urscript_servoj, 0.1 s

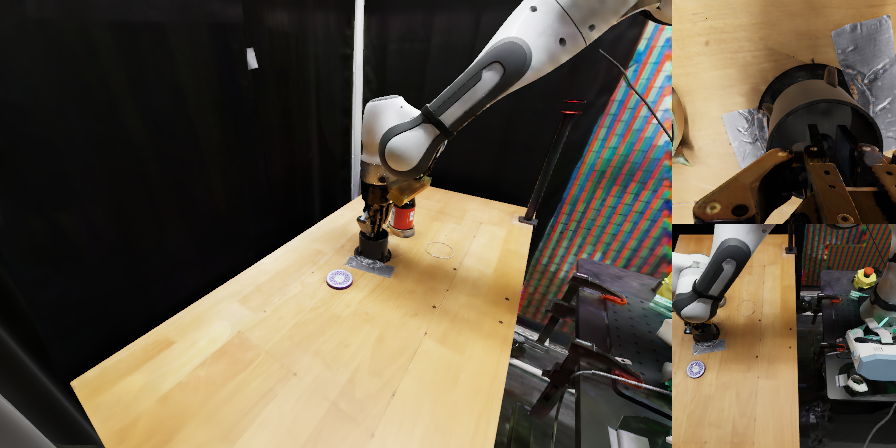R joints 13 41 -4 -97 3 138 9, 664 118 57, 1 -1 -100, 3 100 -1, 17. Camera 347 663 460, 55 -67 -50, -77 -64 0
servoj([0.2356, 0.7070, -0.0650, -1.6926, 0.0542, 2.4067, 0.1593])
rq_move(205)

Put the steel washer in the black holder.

servoj([0.2124, 0.7363, -0.0531, -1.6500, 0.0596, 2.3915, 0.1164])
rq_move(255)
